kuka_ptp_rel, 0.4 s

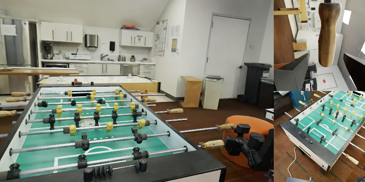R joints -54 167 97 80 -7 -86, 402 -513 64, 68 -72 16, -15 9 99, 56. Camera 237 582 489, 59 -77 -22, -78 -62 6

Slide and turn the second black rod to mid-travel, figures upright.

PTP_REL {A1 0.25, A2 2.04, A3 9.47, A4 -7.30, A5 0.14, A6 -0.15}
GRIP(55.0)
